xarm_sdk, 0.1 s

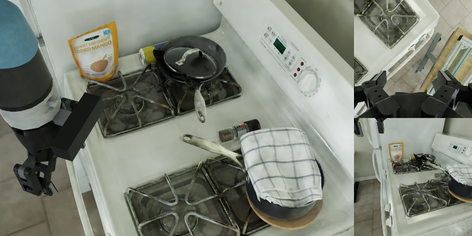R 336 -2 329, 4 0 -100, -68 -74 -2, 85. Camera 385 -363 866, 23 56 -79, 92 -38 0
arm.set_servo_cartesian([335.9, -2.4, 329.4, -178.7, -1.6, -42.6])
arm.set_gripper_position(850)

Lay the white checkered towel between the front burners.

arm.set_servo_cartesian([344.5, -1.5, 330.2, -178.5, -2.1, -41.5])
